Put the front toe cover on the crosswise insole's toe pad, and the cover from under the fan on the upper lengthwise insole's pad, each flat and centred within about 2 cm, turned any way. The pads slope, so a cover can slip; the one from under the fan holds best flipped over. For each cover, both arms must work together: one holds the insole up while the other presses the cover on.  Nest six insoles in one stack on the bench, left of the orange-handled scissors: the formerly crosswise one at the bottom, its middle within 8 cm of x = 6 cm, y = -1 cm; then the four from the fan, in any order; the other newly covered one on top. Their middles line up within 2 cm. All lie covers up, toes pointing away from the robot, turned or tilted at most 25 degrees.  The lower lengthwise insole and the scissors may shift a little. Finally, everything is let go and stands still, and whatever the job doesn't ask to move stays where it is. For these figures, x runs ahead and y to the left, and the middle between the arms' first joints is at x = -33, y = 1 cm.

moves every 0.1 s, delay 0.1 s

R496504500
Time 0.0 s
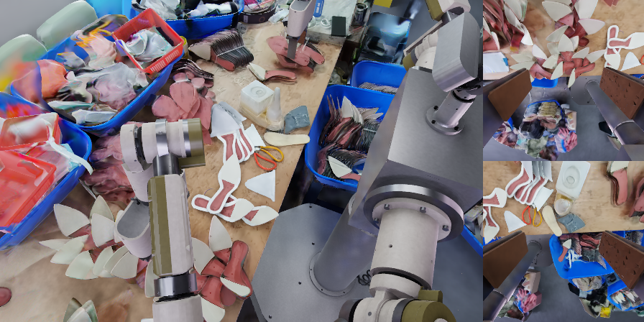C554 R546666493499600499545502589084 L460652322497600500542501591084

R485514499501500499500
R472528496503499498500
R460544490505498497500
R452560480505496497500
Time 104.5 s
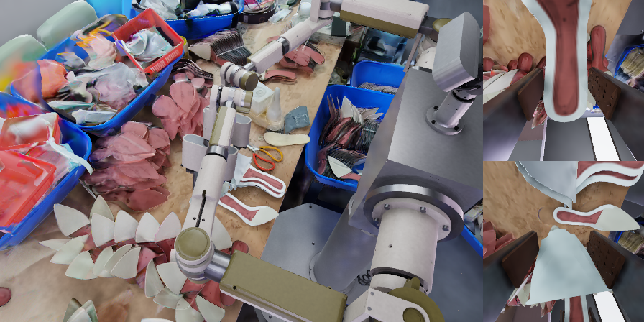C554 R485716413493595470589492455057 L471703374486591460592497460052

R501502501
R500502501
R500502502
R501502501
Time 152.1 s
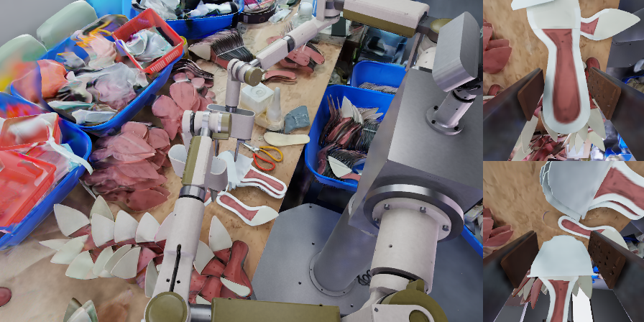C554 R486721422488592463598504478058 L472701375502600500591498459052

R500500500500500500474
R500500500500500500474
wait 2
R500495500
R500491501
R505486508500499500490
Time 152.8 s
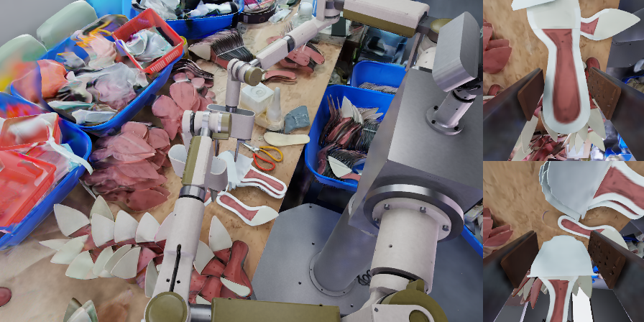C554 R486721422488592463598504478058 L472701375502600500591498459052

R511483515500498500490
R510488515501498500490
R508495513501498500490
R508497511
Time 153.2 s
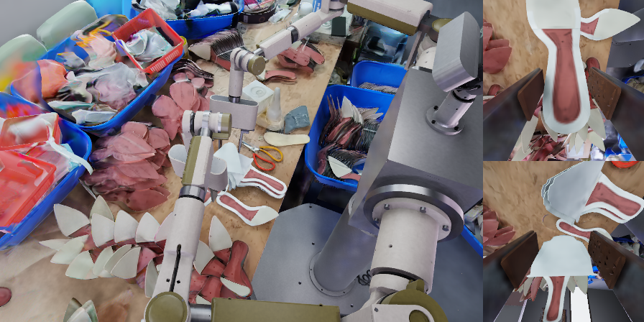C554 R489716427489592463598503480058 L472701375502600500591498459052

R508497512500498500490
R508497512
R508497512501499499490
R508497511
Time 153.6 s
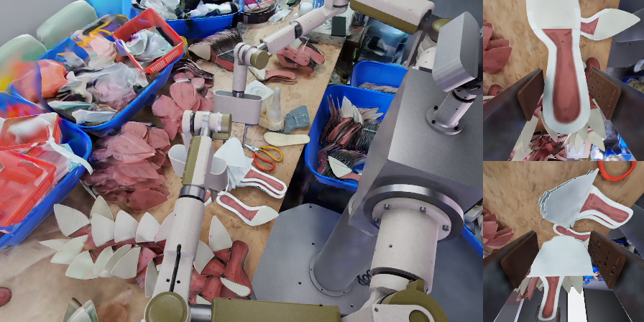C554 R493714432491592463598503483058 L472701375502600500591498459052

R507497510501498500490
R508498511
R508497512500498499490
R508497512
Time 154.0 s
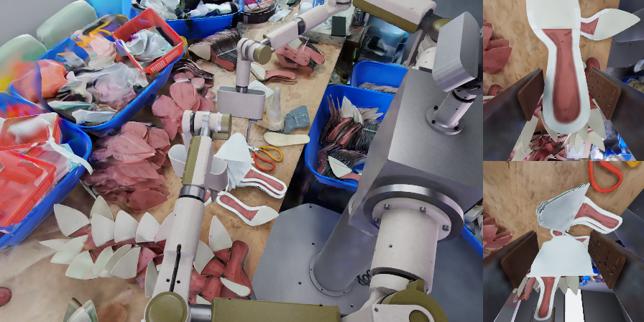C554 R497713436493593464599502486058 L472701375502600500591498459052

R508498511501499500490
R508498512501498500490
R508497511
R505498507
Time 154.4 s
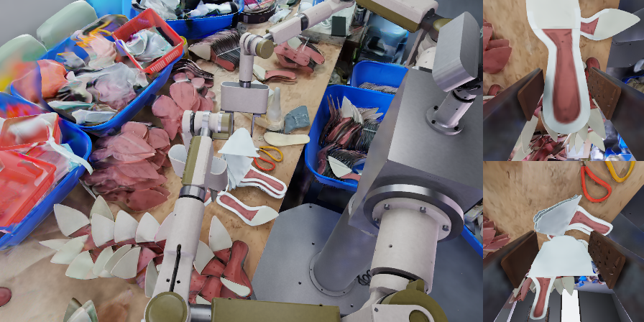C554 R500712441494593464599502488058 L472701375502600500591498459052

R505498507500499500490
R506498509501498500490
R507498510
R506498508500499499490
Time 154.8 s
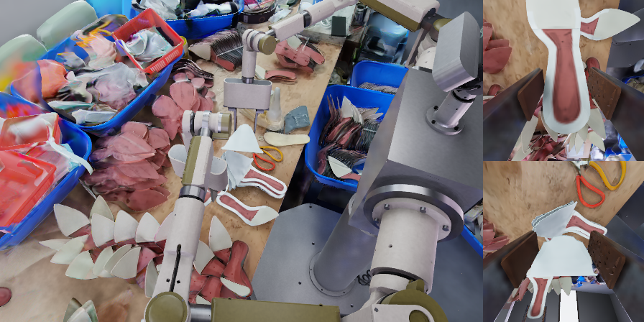C554 R503712444495593465599502490058 L472701375502600500591498459052

R505498508
R505498507500499500490
R505499507
R504499506501499500490
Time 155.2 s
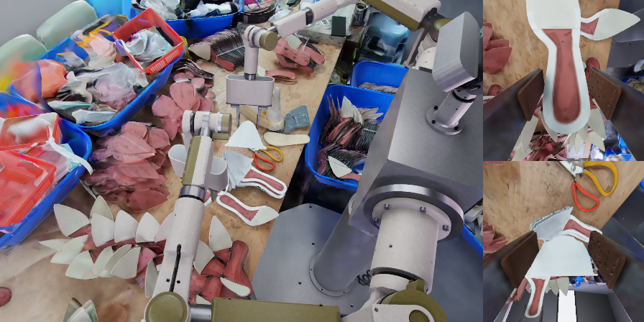C554 R505711447496593465600501491058 L472701375502600500591498459052

R503499505
R503499504
R503499504
R502499504500499500490
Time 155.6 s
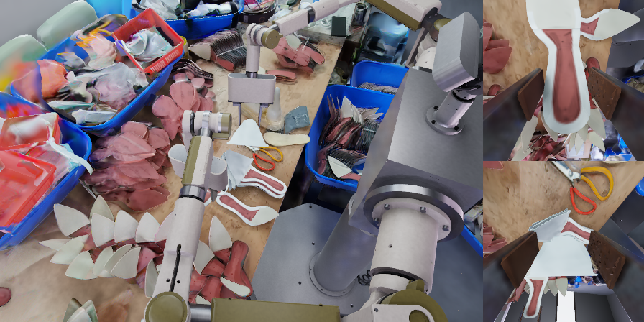C554 R506711449496594465600501492058 L472701375502600500591498459052

R502499503
R502499503
R502499503
R502500502
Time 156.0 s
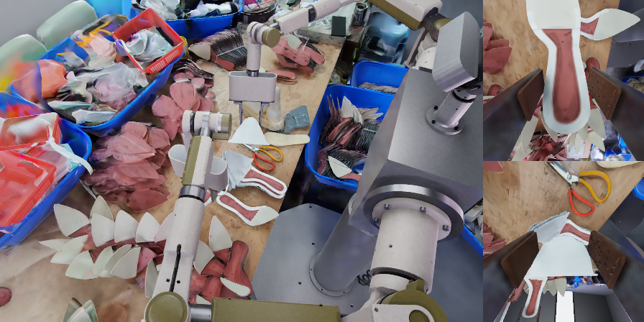C554 R507710450496594465600501493058 L472701375502600500591498459052

R502500502500499500490
R502499502
R502499502
R501500502
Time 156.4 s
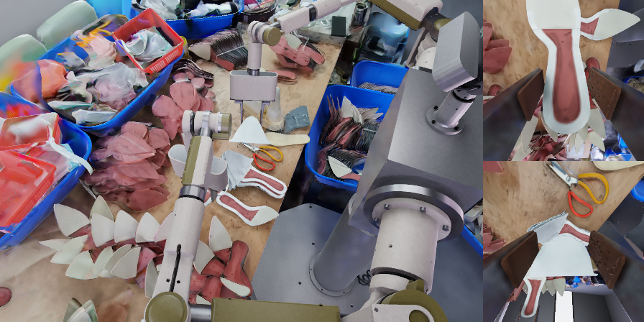C554 R508710451497594465600501494058 L472701375502600500591498459052

R501500502
R501499502
R502499502501499499490
R502500502
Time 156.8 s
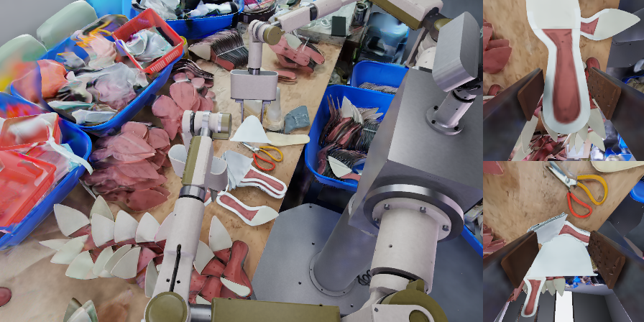C554 R509710452497594466600501494058 L472701375502600500591498459052

R501500502
R501500502
R501499502
hold
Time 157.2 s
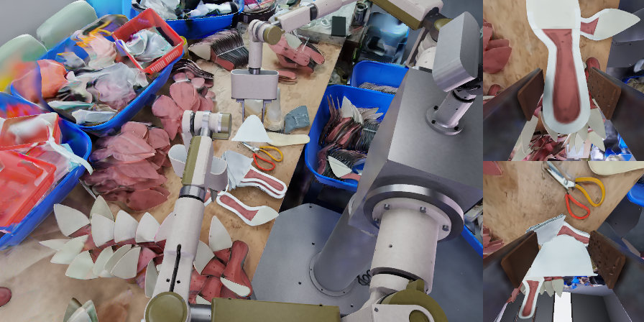C554 R509710453498594466600500495058 L472701375502600500591498459052

hold
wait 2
L497502504501500500490
L494504507
L494504509502501500490
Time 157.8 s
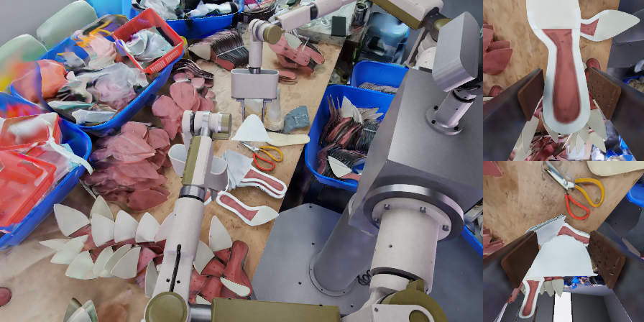C554 R510710453498594466600500495058 L471702376502600501591498458052

L493505511503501499490
L492505511503500499490
L492505510503500499490
L496503506
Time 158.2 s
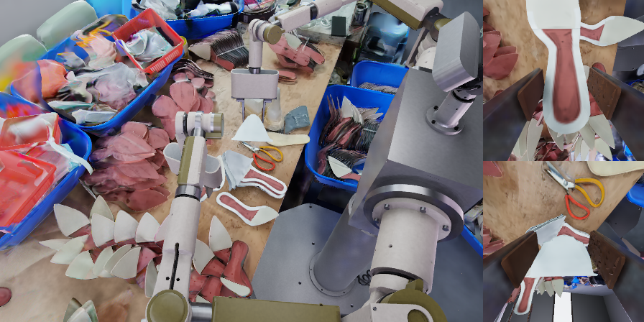C554 R510710453498594466600500495058 L468704381504600505591499458052

L496503506
L493505510502500499490
L492506511503500499490
L492505510502500499490
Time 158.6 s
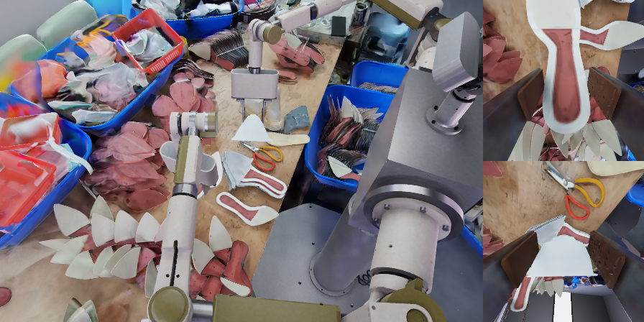C554 R510710453498594466600500495058 L466705384505600508590499457052

L492505511502500499490
L493505511503500499490
L496503506
L496504506501500500490
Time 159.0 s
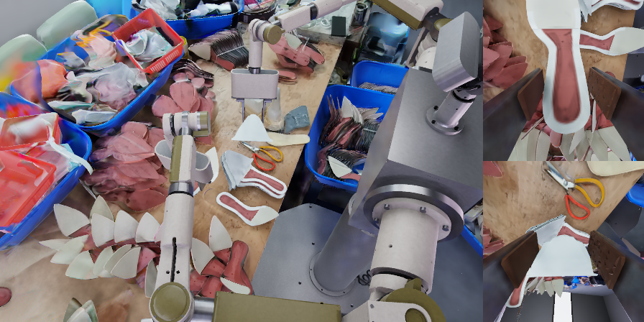C554 R510710453498594466600500495058 L462707388506599512590500457052

L494505509502501500490
L493506510503501499490
L493507510
L493507510502500499490
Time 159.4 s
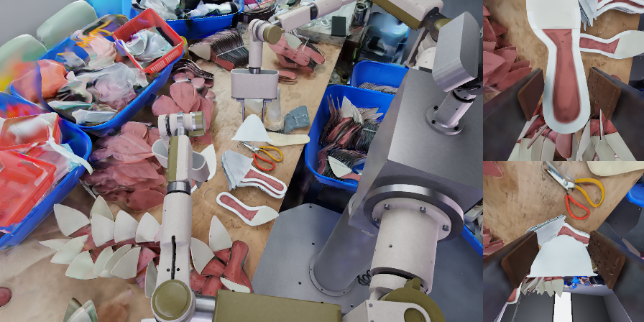C554 R510710453498594466600500495058 L460709392507599514590500457052

L495506509
L495507508502500499490
L496510509503500499490
L496511508503500499490
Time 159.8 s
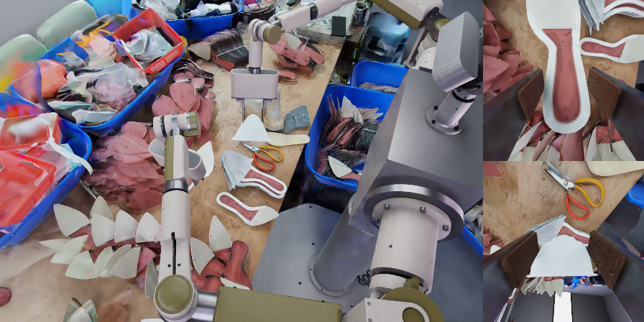C554 R510710453498594466600500495058 L457712396508598518590501456052

L496511508502500499490
L496510508502500499490
L498512506502500499490
L499513505502500499490
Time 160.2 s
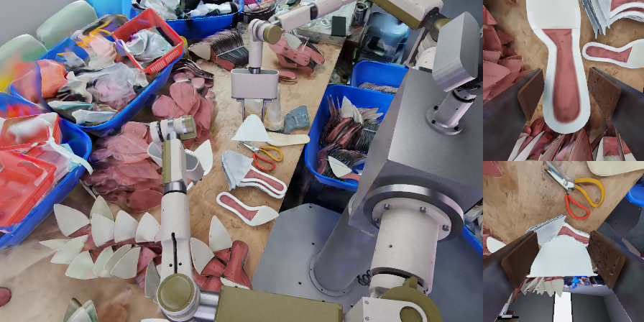C554 R510710453498594466600500495058 L456717399509597521590501456052

L500514505502500499490
L500514504502500499490
L500514504
L500508502
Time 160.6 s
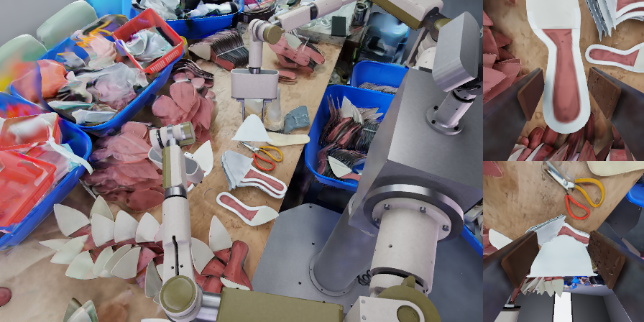C554 R510710453498594466600500495058 L456722401511596524590501456052

L501508503502500499490
L500512504
L500514503501500499490
L500514504502500499490
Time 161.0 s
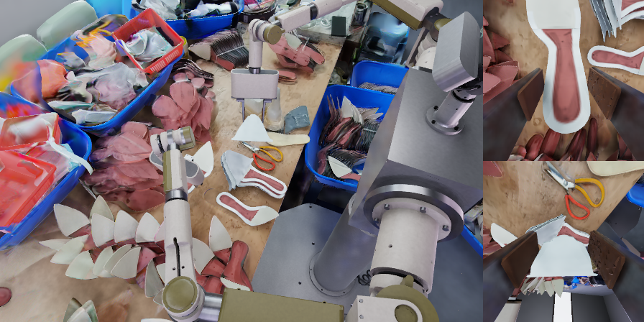C554 R510710453498594466600500495058 L456727403511596526590501456052

L501514504
L501510502
L501509502501500499490
L500511503502500499490
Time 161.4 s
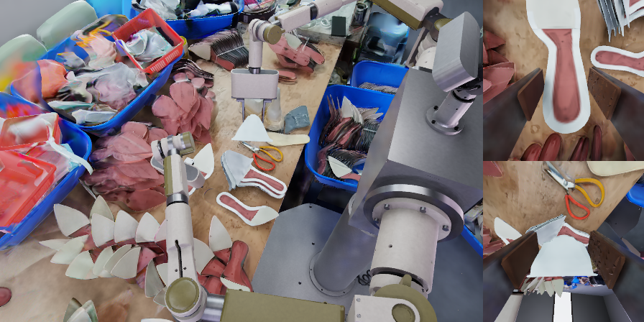C554 R510710453498594466600500495058 L456732404512595528590501457052

L500512503
L501511503502500499490
L501510503
L500509502
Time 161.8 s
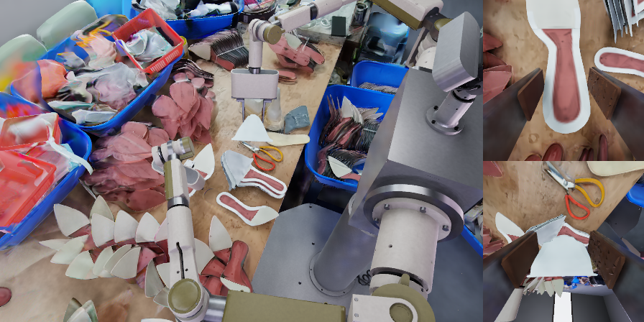C554 R510710453498594466600500495058 L456736406514594531590501456052

L500508502501500499490
L500507502
L500506501
L501506502
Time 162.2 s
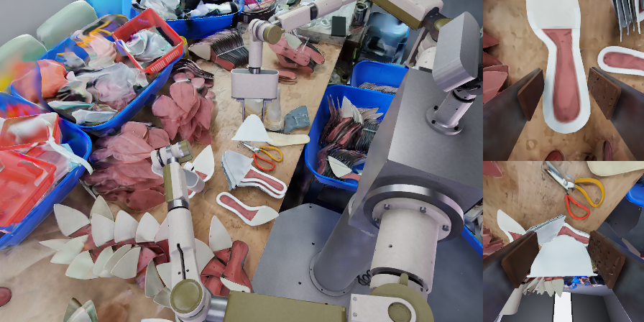C554 R510710453498594466600500495058 L455739406514594532590501457052

L501506502501500500490
L500505502
L500504501
L500504501501500499490
